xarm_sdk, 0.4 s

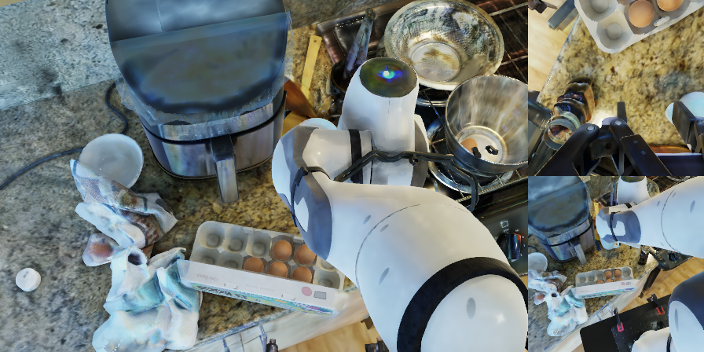R 437 -40 167, -1 1 -100, 67 74 0, 46. Camera 57 113 1070, 42 -1 -91, -3 -100 0
arm.set_servo_cartesian([436.6, -39.8, 167.0, -180.0, -0.6, 137.7])
arm.set_gripper_position(451)

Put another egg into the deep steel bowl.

arm.set_servo_cartesian([395.3, 21.5, 156.4, -180.1, -0.1, 127.7])
arm.set_gripper_position(454)
